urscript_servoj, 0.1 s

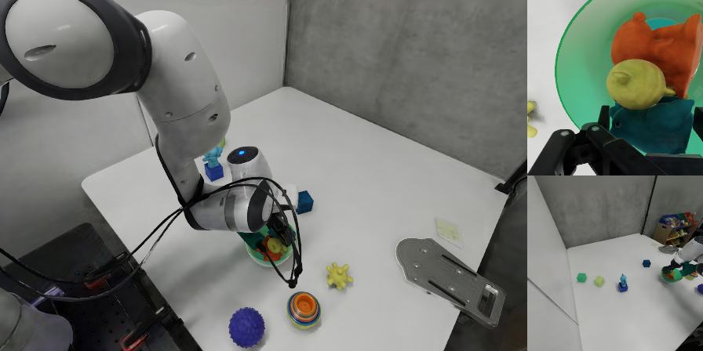R joints -4 43 -12 -124 -42 182 39, 572 -124 65, 24 -17 -96, 16 98 -13, 78. Camera 195 -399 750, 53 49 -69, 69 -72 2
servoj([-0.0683, 0.7468, -0.2116, -2.1558, -0.7247, 3.1764, 0.6892])
rq_move(29)

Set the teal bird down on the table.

servoj([-0.0683, 0.7468, -0.2116, -2.1558, -0.7247, 3.1764, 0.6883])
rq_move(41)
